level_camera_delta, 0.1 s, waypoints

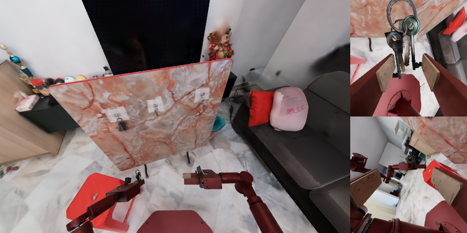R 54 614 146, -100 1 -1, 0 87 50, 74. L -193 727 152, 46 69 55, 84 -55 -2, 38. Base. Camera 975, 0 76 66, 100 0 0

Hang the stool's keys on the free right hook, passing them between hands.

R500500499500500500500 L526478476505509484485
